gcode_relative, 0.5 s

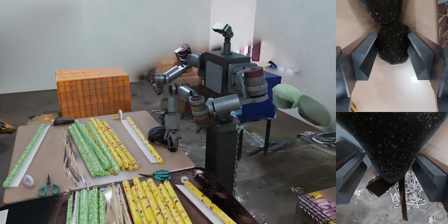R 263 -200 9, 1 1 -100, 55 -83 0, 52. L 337 109 18, 3 12 -99, -97 25 0, 33. Camera 936 1678 855, -32 -88 -34, -94 34 0

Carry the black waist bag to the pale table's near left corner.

T1 G91 G1 X-1.9 Y1.0 Z17.9 A0.7 B-2.1 C0.5 S22.0
T2 G91 G1 X0.0 Y2.6 Z14.3 A0.0 B0.0 C0.2 S9.6
